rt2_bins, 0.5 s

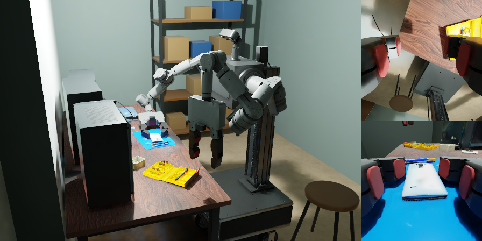R 418 -237 29, 13 98 -15, 99 -13 -1, 52. L 379 458 174, -1 -1 -100, 39 -92 1, 106. Camera 935 1680 852, -32 -88 -34, -94 34 0

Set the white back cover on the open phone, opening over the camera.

0 128 127 129 129 128 128 1 128 128 128 128 128 128 1
